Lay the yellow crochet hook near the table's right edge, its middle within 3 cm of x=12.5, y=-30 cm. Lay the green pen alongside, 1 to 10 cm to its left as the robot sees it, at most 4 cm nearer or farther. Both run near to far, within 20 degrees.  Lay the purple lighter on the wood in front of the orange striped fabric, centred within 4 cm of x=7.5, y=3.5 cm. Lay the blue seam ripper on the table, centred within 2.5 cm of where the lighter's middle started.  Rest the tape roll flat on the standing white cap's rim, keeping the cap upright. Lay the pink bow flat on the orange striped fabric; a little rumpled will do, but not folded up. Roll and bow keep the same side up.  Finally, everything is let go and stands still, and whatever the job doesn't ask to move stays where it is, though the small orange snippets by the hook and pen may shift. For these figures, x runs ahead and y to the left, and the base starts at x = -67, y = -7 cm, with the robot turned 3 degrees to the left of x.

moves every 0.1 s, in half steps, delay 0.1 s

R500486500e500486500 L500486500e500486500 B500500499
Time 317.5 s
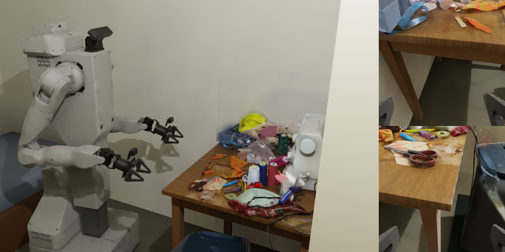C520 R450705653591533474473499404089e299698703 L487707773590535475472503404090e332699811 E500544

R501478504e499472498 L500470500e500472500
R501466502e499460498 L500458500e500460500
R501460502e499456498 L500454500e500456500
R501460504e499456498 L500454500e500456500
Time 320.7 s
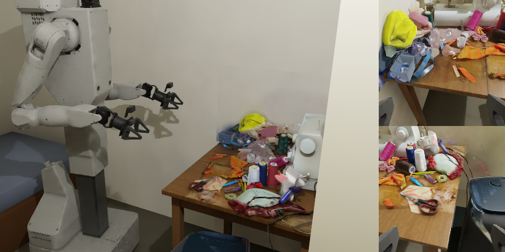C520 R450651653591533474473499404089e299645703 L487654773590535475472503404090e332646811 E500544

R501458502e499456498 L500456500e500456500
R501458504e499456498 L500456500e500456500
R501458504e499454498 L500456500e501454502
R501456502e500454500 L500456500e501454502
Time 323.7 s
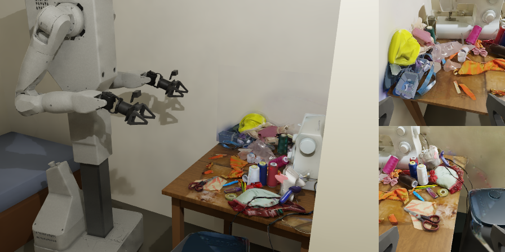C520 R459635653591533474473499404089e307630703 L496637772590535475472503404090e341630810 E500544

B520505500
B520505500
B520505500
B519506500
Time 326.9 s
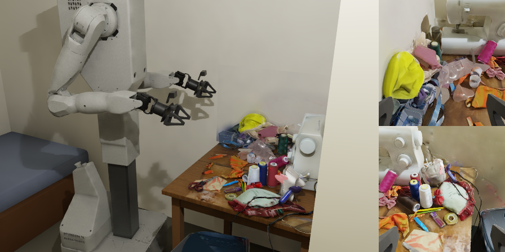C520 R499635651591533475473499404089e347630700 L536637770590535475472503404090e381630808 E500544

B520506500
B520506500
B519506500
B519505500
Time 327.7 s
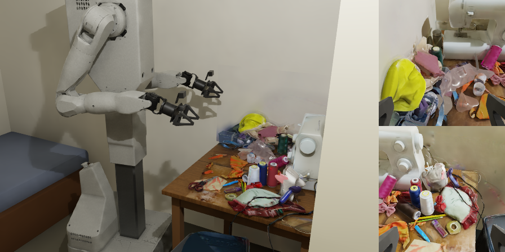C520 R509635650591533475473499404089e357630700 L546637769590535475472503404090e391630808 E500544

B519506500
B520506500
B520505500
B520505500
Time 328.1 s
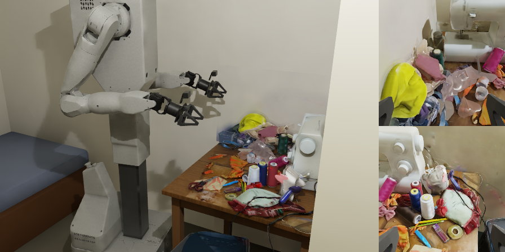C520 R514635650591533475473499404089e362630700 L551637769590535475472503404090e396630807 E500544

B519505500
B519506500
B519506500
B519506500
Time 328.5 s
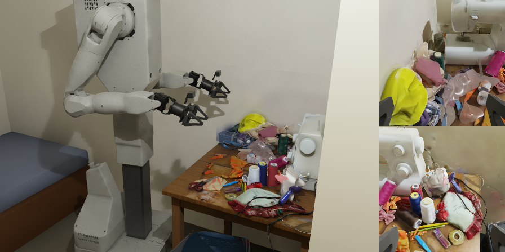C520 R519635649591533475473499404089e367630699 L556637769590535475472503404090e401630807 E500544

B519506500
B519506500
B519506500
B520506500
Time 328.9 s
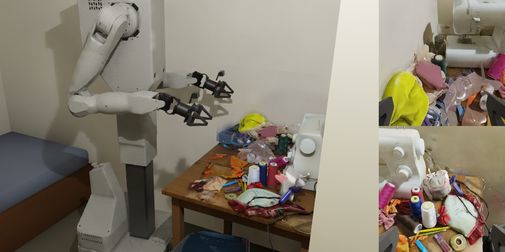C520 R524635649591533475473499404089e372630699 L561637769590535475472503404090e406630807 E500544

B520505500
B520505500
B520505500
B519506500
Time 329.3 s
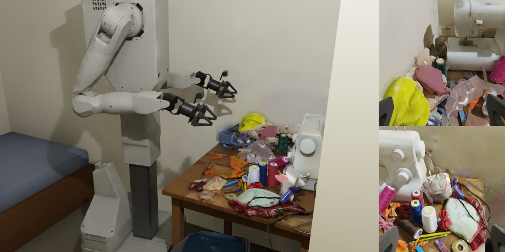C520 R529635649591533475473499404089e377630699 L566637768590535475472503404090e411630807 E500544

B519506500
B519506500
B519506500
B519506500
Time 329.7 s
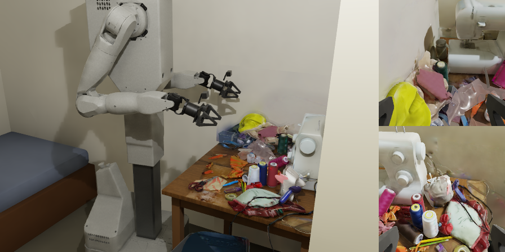C520 R534635649591533475473499404089e382630699 L571637768590535475472503404090e416630806 E500544

B519505500
B519505500
B520505500
B520506500
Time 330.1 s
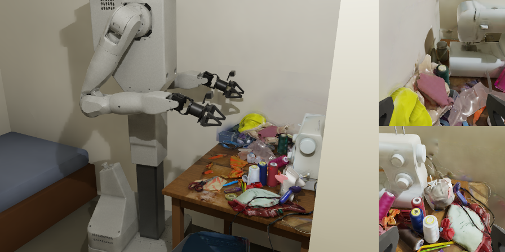C520 R539635648591533475473499404089e387630698 L575637768590535475472503404090e421630806 E500544

B520506500
B519506500
B519506500
B519506500
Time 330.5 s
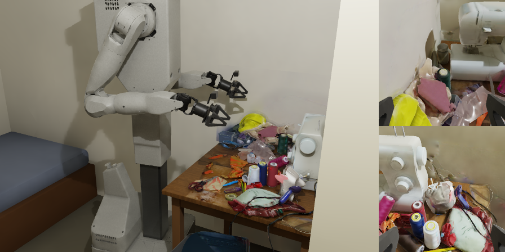C520 R544635648591533475473499404089e392630698 L581637768590535475472503404090e426630806 E500544

B519506500
B519505500
B519505500
B515504500
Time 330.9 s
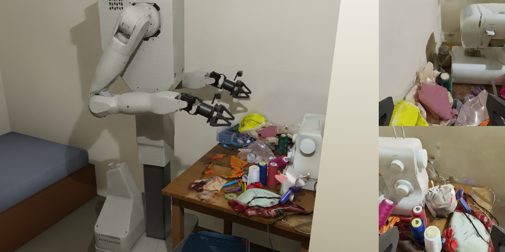C520 R549635648591533475473499404089e397630698 L585637767590535475472503404090e430630806 E500544

B510503500
B505502500
hold
hold
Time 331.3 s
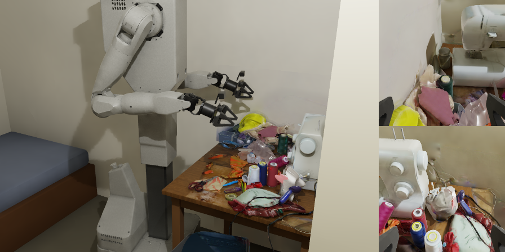C520 R551635648591533475473499404089e399630697 L588637767590535475472503404090e433630805 E500544

hold
R497512497494488506460
R496524495488478514460
R494536487481472520460
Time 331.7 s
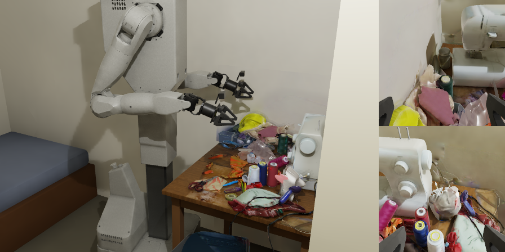C520 R551637649592535481481496402055e398629692 L588637767590535475472503404090e433630805 E500544

R495526483484478515480
R496526487483476514500
R497522490487480512500
R495530491484476515500
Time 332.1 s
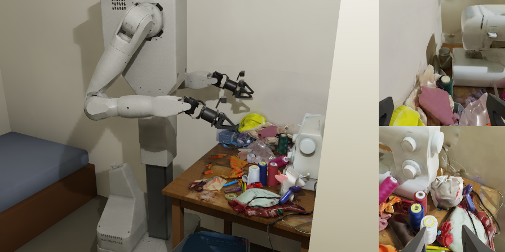C520 R550643647590543492499485401033e395627676 L588637767590535475472503404090e433630805 E500544

R496522489487480512500
R496526489484476515500
R496522489487480512500
R496528489484476515500
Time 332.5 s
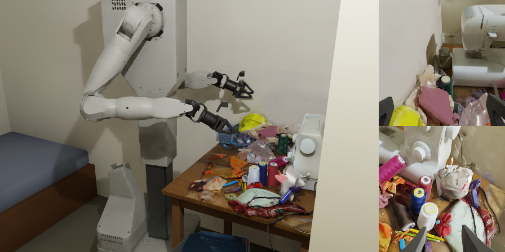C520 R549648647586551502516477404033e395624661 L588637767590535475472503404090e433630805 E500544

R496522489487480512500
R496526489484476515500
R496520487487480512500
R498526486484474515500
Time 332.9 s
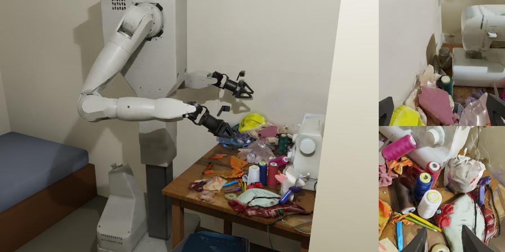C520 R548654646579560510534471410033e397620648 L588637767590535475472503404090e433630805 E500544

R498520486487480512500
R498528486484476515500
R500518485486482510500
R498528486482472516500
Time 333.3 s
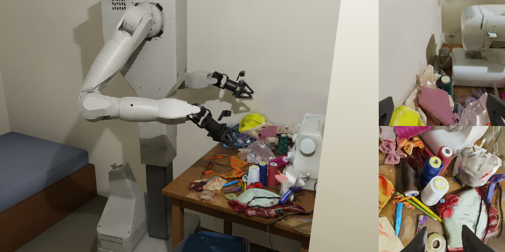C520 R547660645570569516550468420033e401615634 L588637767590535475472503404090e433630805 E500544

R495536478477462520500
R495548476472454525500
R501542462470458524500
R505534463470458524500
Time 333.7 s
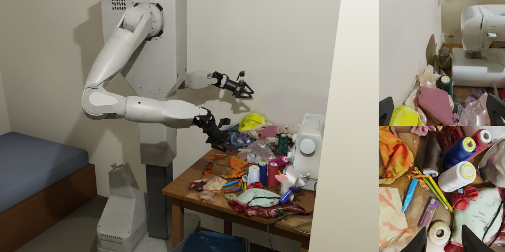C520 R544671644552583522576468443033e409608621 L588637767590535475472503404090e433630805 E500544

R507528469475462520500
R507518477483474514500
R507524475481472514500
R500532479479466519500
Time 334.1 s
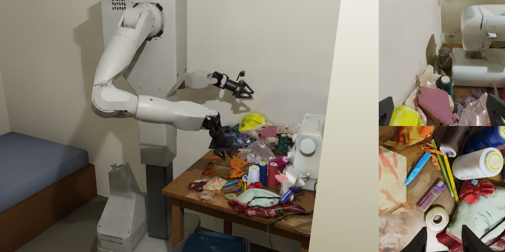C520 R544678640536591520590472466033e420604612 L588637767590535475472503404090e433630805 E500544

R502524485484474515500
R512518477483474514500
R507528475479464519500
R503540482476456524500
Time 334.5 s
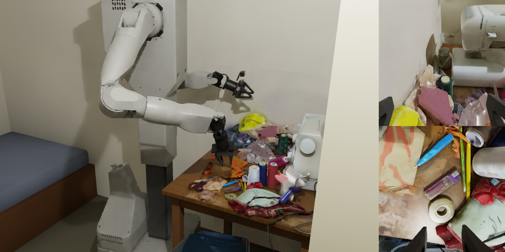C520 R541686638517598513598484493033e429604610 L588637767590535475472503404090e433630805 E500544

R510534484475458522500
R515538489481470514500
R514546490488480510500
R505558494495490506500
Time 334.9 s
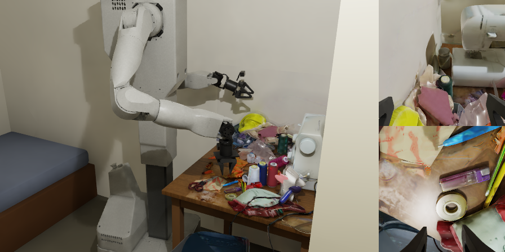C520 R542695635503600501598497517033e439606611 L588637767590535475472503404090e433630805 E500544

R499564498
R501550504
R499534504
R499516504
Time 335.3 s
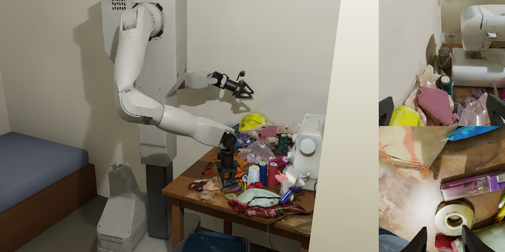C520 R542706634501600500598499519033e442610615 L588637767590535475472503404090e433630805 E500544

R501504502
hold
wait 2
R501506483
R502512466
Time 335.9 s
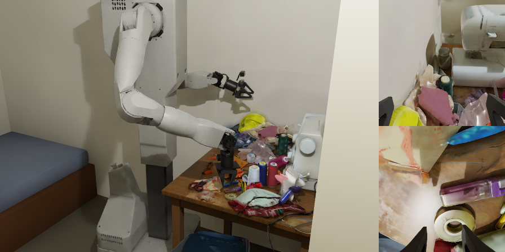C520 R542707634501600501598499519033e443610615 L588637767590535475472503404090e433630805 E500544

R502520458
R503524461
R506520477
R505516496
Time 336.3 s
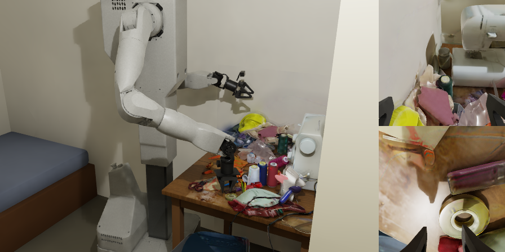C520 R541712626500600500598500518033e443611615 L588637767590535475472503404090e433630805 E500544

R504508505
R504500505
R503498503
R503496501
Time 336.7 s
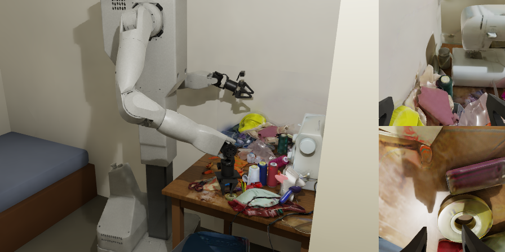C520 R542713627500600500598499518033e444611616 L588637767590535475472503404090e433630805 E500544

R503496501
hold
R503508501
R505520503499498498500
R503524503
R497522505
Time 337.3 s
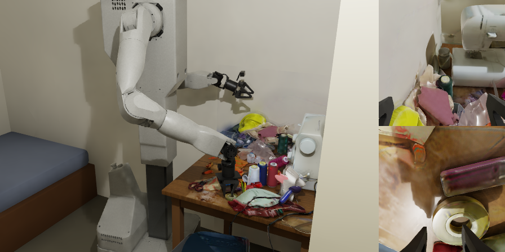C520 R543716627502600500598498520033e445612617 L588637767590535475472503404090e433630805 E500544

R498512501501500502467
R500504500501500502467
R500498500500500500481
R498498501500500500482
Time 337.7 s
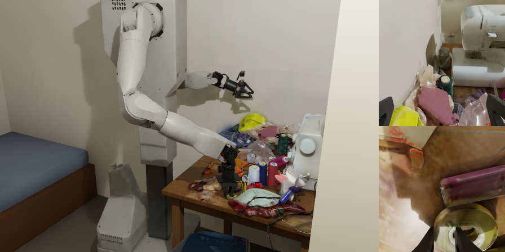C520 R543718627502600501598498520019e446613618 L588637767590535475472503404090e433630805 E500544

R496500501500502500482
R497482499
R497464499
R498452501
R500450492
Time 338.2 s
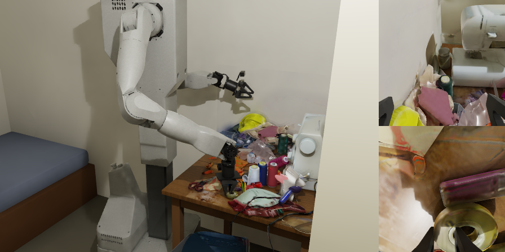C520 R543713629502600501598498520019e445612617 L588637767590535475472503404090e433630805 E500544

R498470492
R496490495
R496498499
R494500502
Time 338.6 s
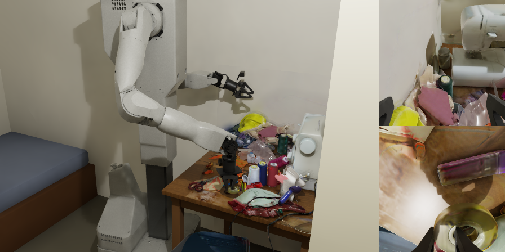C520 R544709627502600500598498520019e443610615 L588637767590535475472503404090e433630805 E500544

R496500501
R496500501
hold
hold
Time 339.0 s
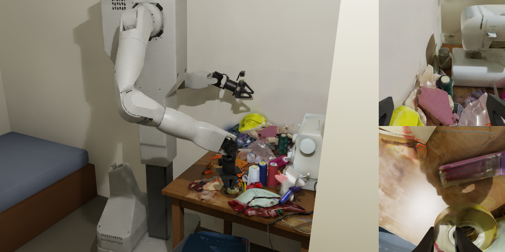C520 R543709627502600500598498520019e443610615 L588637767590535475472503404090e433630805 E500544

hold
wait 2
R501470502
R501444502
R513444542
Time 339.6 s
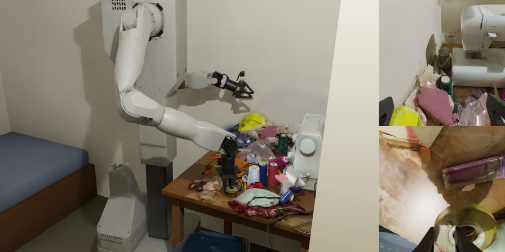C520 R542705630501600501598499520019e443610615 L588637767590535475472503404090e433630805 E500544

R524456570
R535478606
R540492636
R545498637
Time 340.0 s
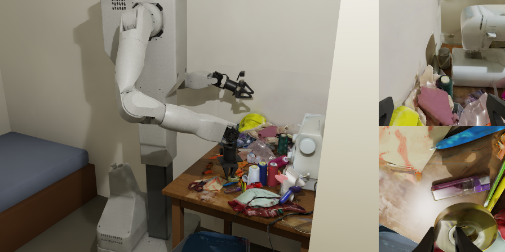C520 R546701644500600499598500518019e446613618 L588637767590535475472503404090e433630806 E500544

R553492630
R564490625
R570488625
R571490627
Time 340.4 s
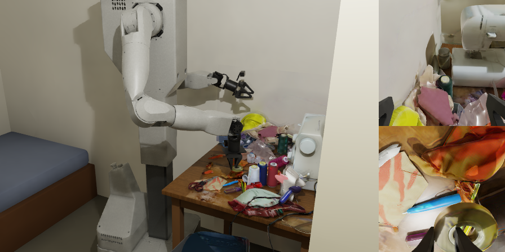C520 R556700669501600500598499519019e456621631 L588637767590535475472503404090e433630806 E500544

R567492628
R569492629502498499490
R569490627
R569488621
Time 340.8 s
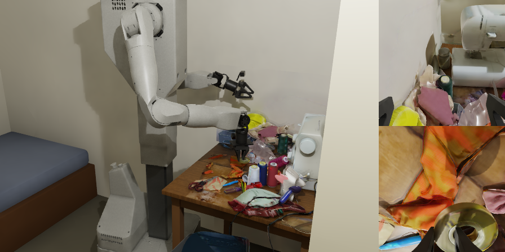C520 R567701693500600500598500519019e470626646 L588637767590535475472503404090e433630806 E500544

R563488616
R552490595
R543490577
R528496550
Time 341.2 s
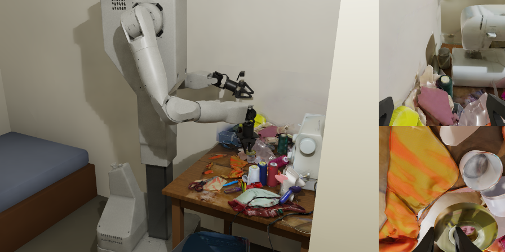C520 R576699713501600502598499520019e481627660 L588637767590535475472503404090e433630806 E500544

R518504526
R511504507
R506500498
R508496498
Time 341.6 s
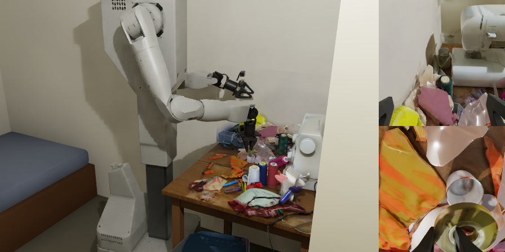C520 R578701716500600501598500520019e484627664 L588637767590535475472503404090e433630806 E500544

R508496498
R506494498
R505496496
R504496499
R504496499
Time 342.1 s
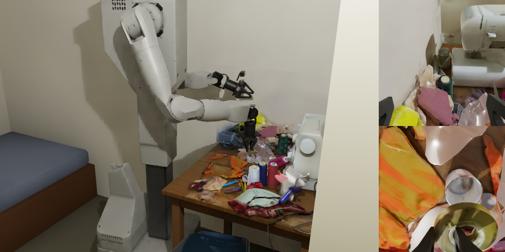C520 R578701716501600501598499520019e484627664 L588637767590535475472503404090e433630806 E500544

R502496499
hold
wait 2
R497506516
R494512527
